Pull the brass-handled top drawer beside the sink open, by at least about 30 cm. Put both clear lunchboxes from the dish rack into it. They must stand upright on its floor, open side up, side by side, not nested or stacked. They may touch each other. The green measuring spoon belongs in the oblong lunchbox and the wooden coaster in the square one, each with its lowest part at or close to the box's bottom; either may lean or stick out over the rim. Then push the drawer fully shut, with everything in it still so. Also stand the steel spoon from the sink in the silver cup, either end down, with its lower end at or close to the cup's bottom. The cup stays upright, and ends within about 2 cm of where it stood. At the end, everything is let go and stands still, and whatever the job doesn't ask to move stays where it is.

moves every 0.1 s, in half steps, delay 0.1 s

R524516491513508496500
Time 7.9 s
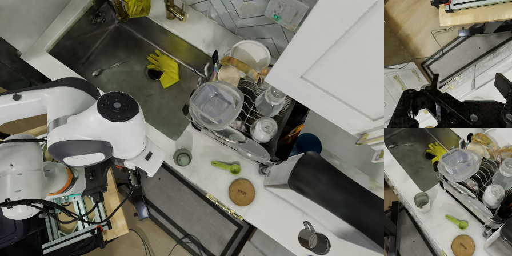C576 R457680258488594468469527591087e349604256

R547532482526516490500
R545530483525516493500
R553538476531520493493
R563542480537522491493
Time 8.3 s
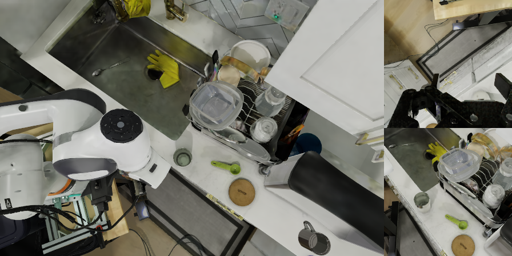C576 R463684255491597478477519595087e351604255

R552534487531516493493
R559536481533518492500
R565538481536520489500
R554528486529516492500
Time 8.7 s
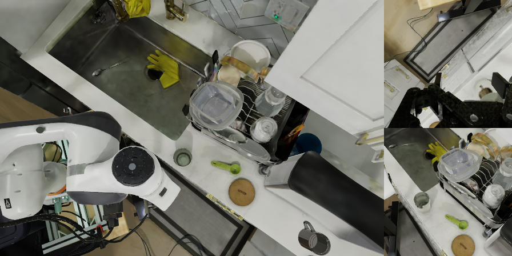C576 R471690253495600496488504599080e356603254

R560534478531518491493
R567538478534520488493
R558528483528516490493
R562536476530518489500
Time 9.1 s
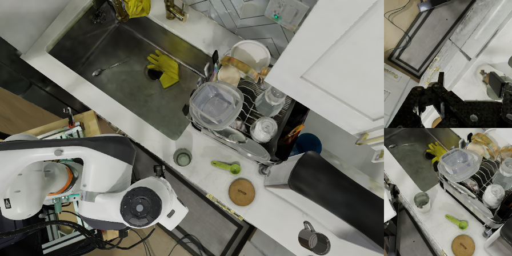C576 R479696250500599511498489599073e362602253

R566540475533522486500
R555530480526516488500
R557538475527518486492
R564542477530522483493
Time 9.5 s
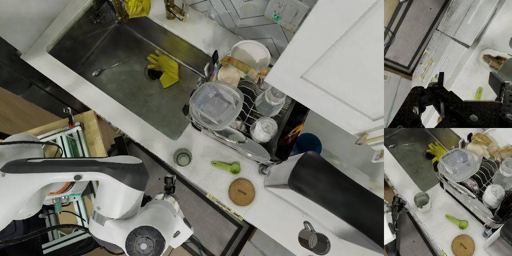C576 R486701246508597525507475596072e368601252

R551532483525516486493
R553544476525520484500
R560550478528524481500
R568558476533528476493
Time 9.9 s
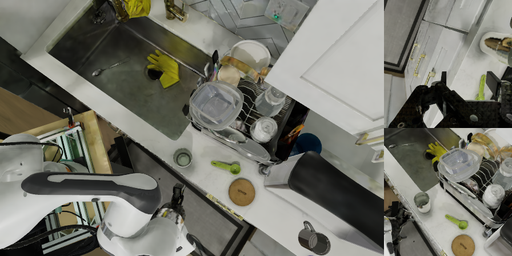C576 R494707243520591537516459590065e376602252

R566570468533530476493
R564576463531532476491
R564578461526534476500
R562578461524534474494
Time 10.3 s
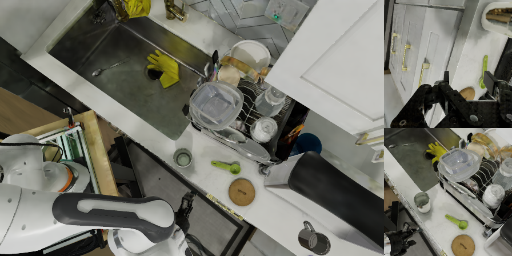C576 R502717239539578549524441577056e387603252

R562578461524536474500
R559580460521536473494
R559580458521536473500
R556580455521536471495
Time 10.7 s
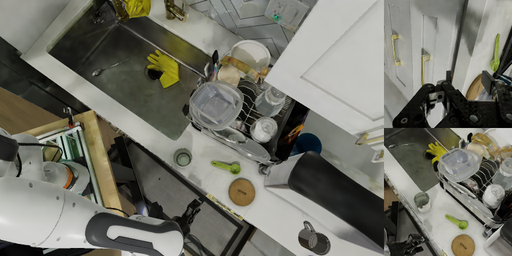C576 R510729235559565548529428563050e402607254

R555580453521536471500
R553582453520538469495
R552584456518538470500
R550586458518538468494
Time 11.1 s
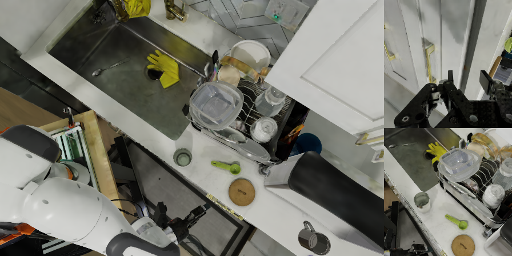C576 R515741229577550541529417547045e416615255

R548588459516538468500
R546582459514538471494
R541574461514534475500
R536560467510528478500
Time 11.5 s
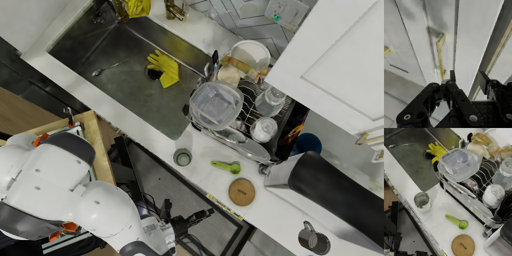C576 R520754225590535528525409534039e429625253

R528536473506518484500
R526526476504516484500
R524516476504516484500
R521514479504514486500
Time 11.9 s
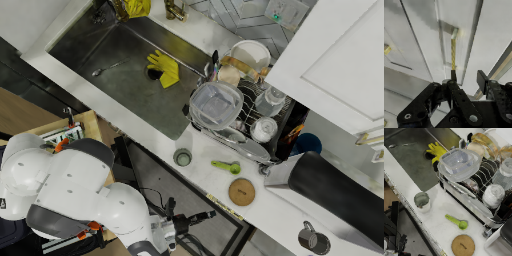C576 R523760222594528521522406528038e436633252

R518516482502512487500
R516516483503512489500
R516516483501512489500
R516516483501512489500e512524469
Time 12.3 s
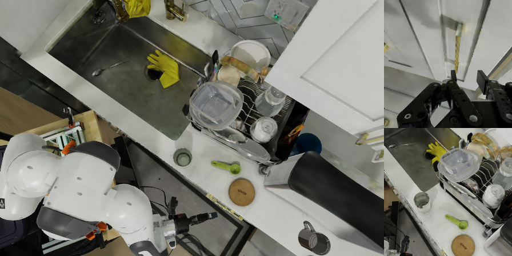C576 R524763221596524517520405524038e438637250

R514514483501512489500e509524466
R512508484501510489500
R510502485500508492500
R509498487498506492500
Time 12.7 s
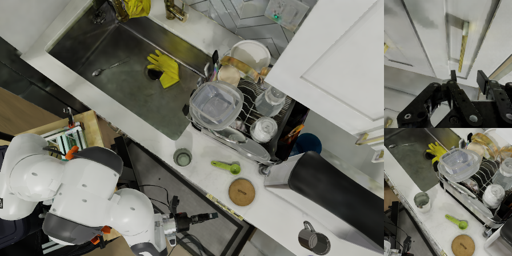C576 R525765220597522514518404522038e439639248

R510496491496504495500
R508494493496504495500
R508496493496504495500
R507498494
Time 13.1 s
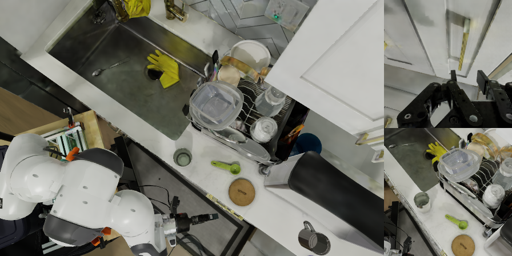C576 R526765220597521513517404522038e440640247

R503500495
R501500496
hold
hold
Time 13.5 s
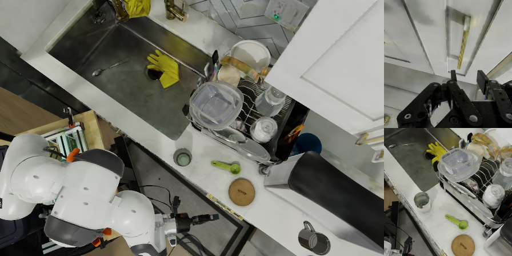C576 R526765219597519512516404523038e440640247

hold
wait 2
R520506513500500500493
R539512520500500500493
R547516526500498500494
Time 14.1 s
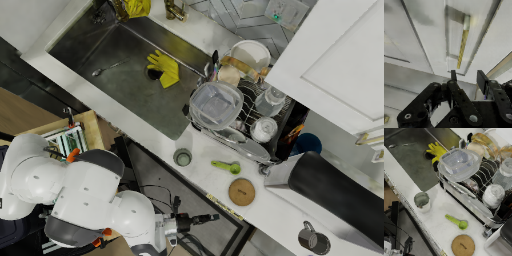C576 R528764220598518511515404523032e440641247

R547522526e510518493
R542522523e507516488
R534520515
R527514507
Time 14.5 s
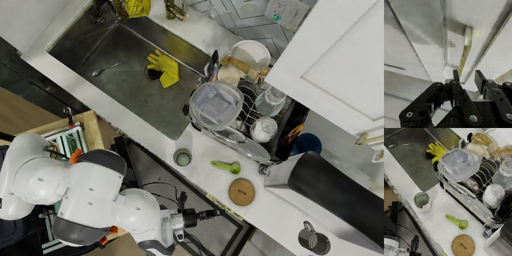C576 R535766225598518513514404523032e441643247

R520512503
R518512503
R516512506e498504478
R517512508e497504474
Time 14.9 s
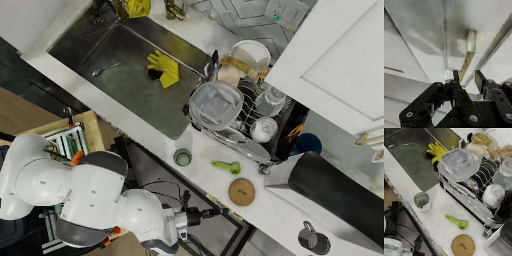C576 R538767226598517513514404523032e442644245

R518512505
R513508500
R506508500
R502508501
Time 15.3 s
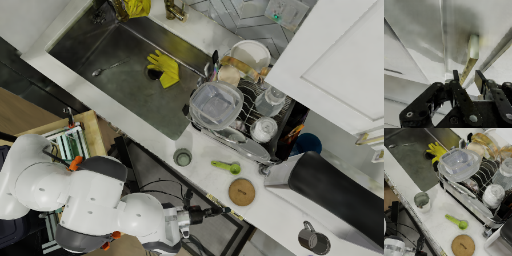C576 R540768226598517512514404522032e442645243

R501508502
R501508502
R501508502
R501506502
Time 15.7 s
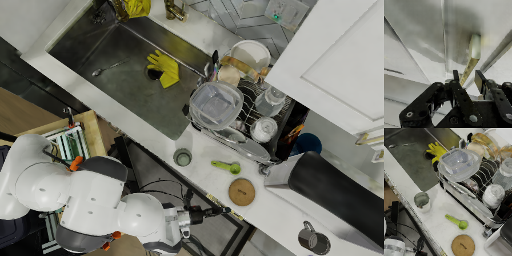C576 R540768226598518511515404523032e442645243

R501504502
hold
hold
hold
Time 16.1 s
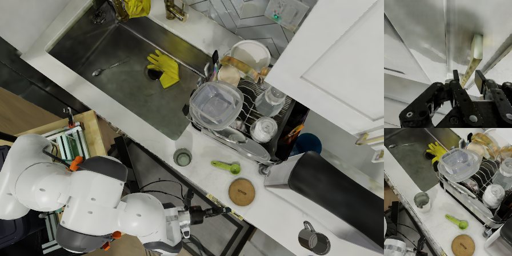C576 R540769226598519511516404523032e442645243

R499500504501498502468
R499500502501498502468
R499498502500500500470
R501498502502500499485
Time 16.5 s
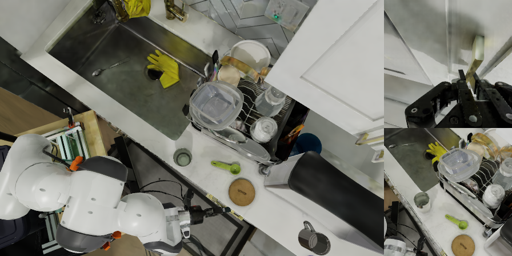C576 R540769226597519512516404523010e442645243

R500498500502500499490
R500498500502500499490
R500498500502500499490
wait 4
R487498483
R475498466
R458498441
R443498419
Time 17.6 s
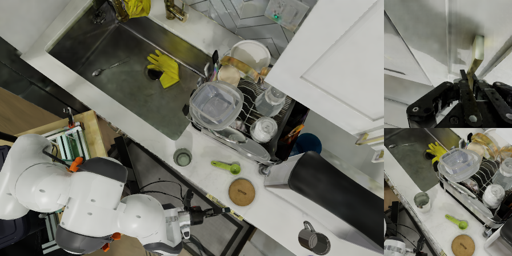C576 R539769225597519514516404523010e441645241

R433498405e479492450
R425498395e477490448
R422498389500508500490
R422498389501508502490
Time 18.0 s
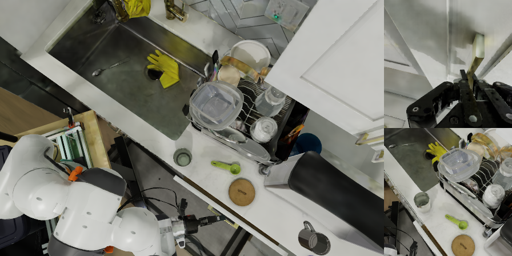C576 R532769215597518515515404523010e439645235

R424498391499508502490
R425498395499506502490
R429498400501506502490
R431498399501506502490
